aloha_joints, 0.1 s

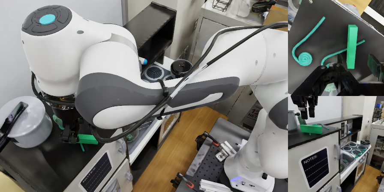R joints 17 11 22 -73 -5 90 9, 508 371 440, 11 5 -99, -47 88 0, 48. Camera 215 506 964, 31 -50 -81, -85 -53 0
[0.296, 0.196, 0.392, -1.275, -0.082, 1.572, 0.157, 0.55]

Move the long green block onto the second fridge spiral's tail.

[0.292, 0.186, 0.392, -1.321, -0.076, 1.608, 0.142, 0.55]
